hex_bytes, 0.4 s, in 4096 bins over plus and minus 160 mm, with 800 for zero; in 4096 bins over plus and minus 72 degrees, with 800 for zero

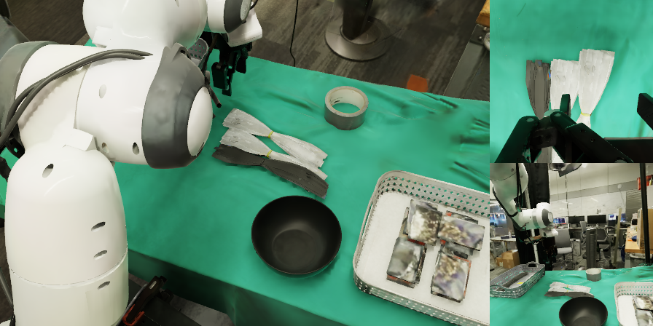R -23 827 765, 2 100 -5, 39 3 92, 66. Camera 961, 0 83 56, 100 0 0

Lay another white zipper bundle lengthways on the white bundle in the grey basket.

5388848987FC7F98632CF
